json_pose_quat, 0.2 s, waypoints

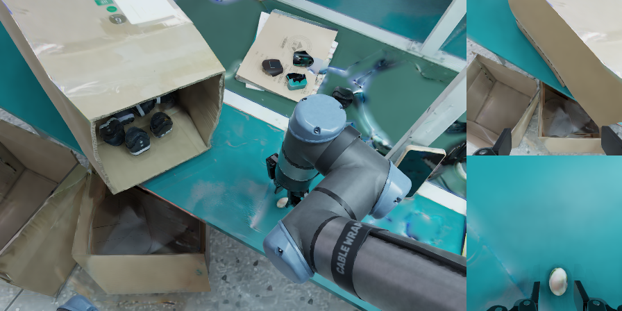R 373 -166 35, 0 0 -100, -86 -51 0, 36. L 368 361 419, 48 2 -88, 0 -100 -2, 88. Camera 97 -16 756, 47 -5 -88, -6 -100 3
{"right": {"position": [0.373, -0.166, 0.035], "rotation": [0.000, 0.868, -0.497, 0.000], "gripper": 0.036}, "left": {"position": [0.368, 0.361, 0.419], "rotation": [0.010, -0.969, 0.004, -0.246], "gripper": 0.088}}

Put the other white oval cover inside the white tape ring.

{"right": {"position": [0.371, -0.166, 0.035], "rotation": [-0.001, 0.866, -0.501, 0.000]}}
